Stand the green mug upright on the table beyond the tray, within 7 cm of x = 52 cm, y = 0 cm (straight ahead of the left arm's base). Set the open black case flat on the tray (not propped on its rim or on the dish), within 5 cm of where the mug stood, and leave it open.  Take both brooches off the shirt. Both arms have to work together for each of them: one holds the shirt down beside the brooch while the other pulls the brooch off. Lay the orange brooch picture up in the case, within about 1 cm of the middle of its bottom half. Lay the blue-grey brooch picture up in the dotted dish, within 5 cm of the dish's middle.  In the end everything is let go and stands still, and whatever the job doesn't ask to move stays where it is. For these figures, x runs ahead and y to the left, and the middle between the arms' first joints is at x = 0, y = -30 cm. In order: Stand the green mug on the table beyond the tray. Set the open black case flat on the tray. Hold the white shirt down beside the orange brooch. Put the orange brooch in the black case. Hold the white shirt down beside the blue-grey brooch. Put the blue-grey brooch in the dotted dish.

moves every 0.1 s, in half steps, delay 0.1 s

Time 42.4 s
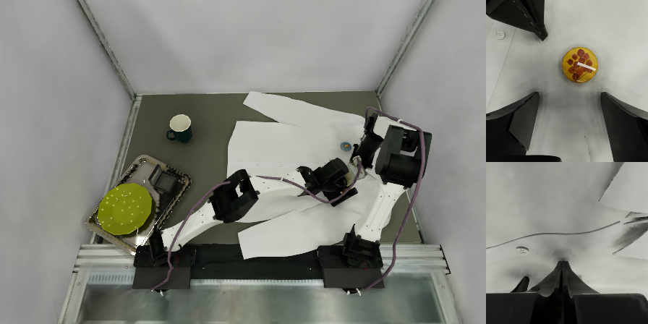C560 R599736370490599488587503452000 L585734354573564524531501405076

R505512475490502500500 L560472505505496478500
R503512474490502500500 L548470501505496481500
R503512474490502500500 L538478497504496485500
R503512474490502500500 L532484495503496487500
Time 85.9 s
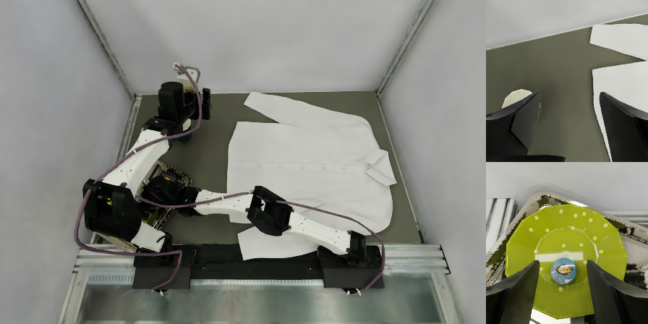C560 R397715336403525506506497600058 L459671411525536590596500473073

R502440501504500508500
R500438503504500508500
R500438503504502508500
R499444502504502508500
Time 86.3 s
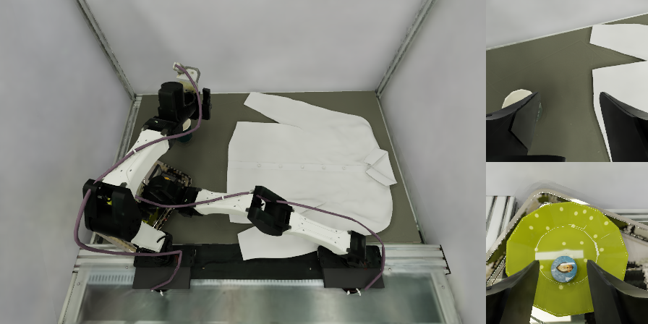C560 R397713336403525506505496600058 L459671411525536590596500473073

R499460502502500507500
R500488503
R500514503
R500524500
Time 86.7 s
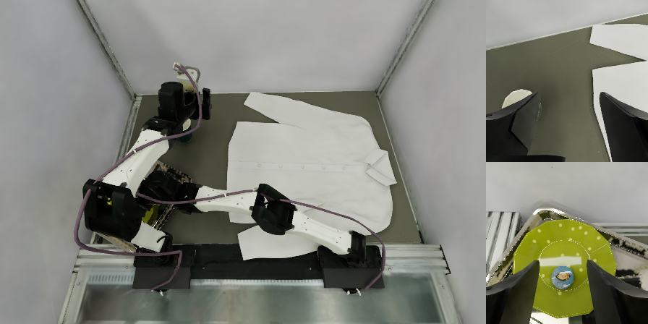C560 R397705337402521507506495600058 L459671411525536590596500473073

R500522500
R499520502
R499516502
R499514502
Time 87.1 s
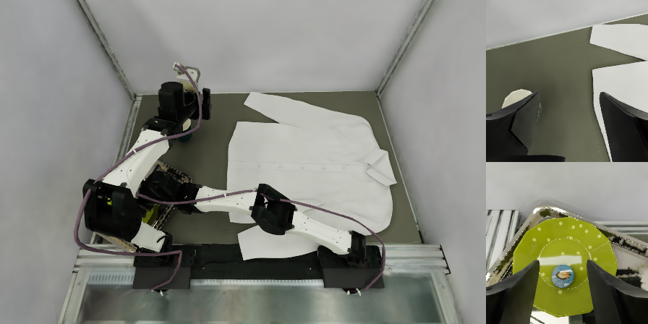C560 R397705337403522506506495600058 L459671411525536590596500473073

R499514502
R499514502
R499514502
R500516500
R500516500
R500516500
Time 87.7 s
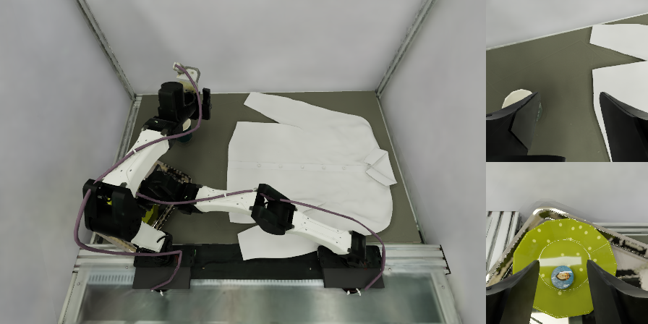C560 R397705337402521507506495600058 L459671411525536590596500473073

R500516500
R500516500
R500510500
hold
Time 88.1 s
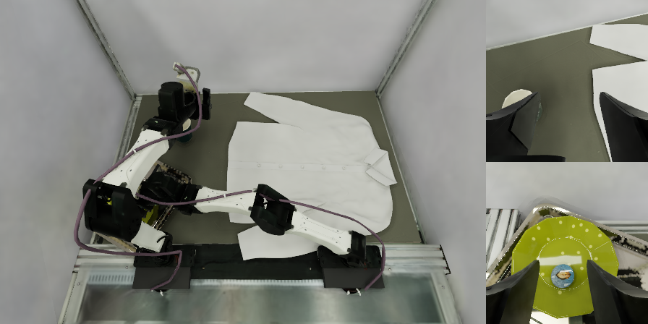C560 R397708337403522506506496600058 L459671411525536590596500473073

R500496500
R500494500
R500494500
R500494500
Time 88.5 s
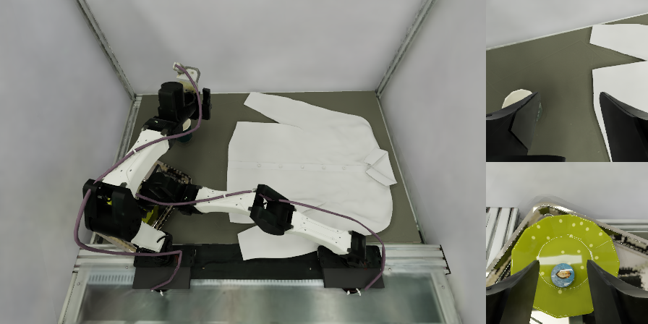C560 R397708337403522506506496600058 L459671411525536590596500473073

R500494500
R500494500
R500494500
R500494500
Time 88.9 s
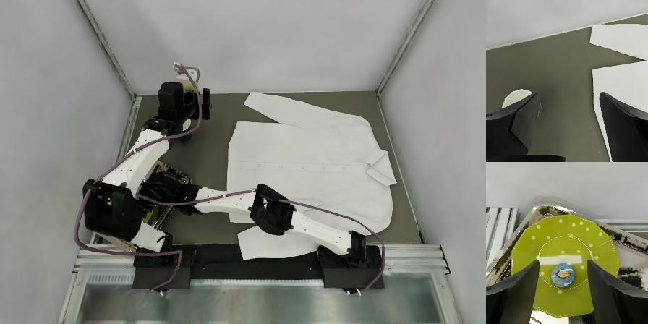C560 R397708337403522506506496600058 L459671411525536590596500473073

R500494500
R500494500
R500494500
R500494500
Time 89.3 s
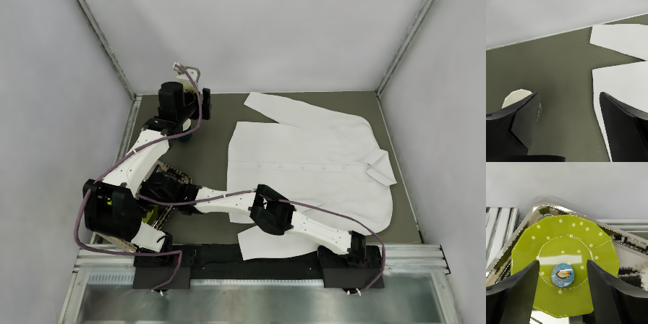C560 R397708337403522506506496600058 L459671411525536590596500473073

R500496500
done
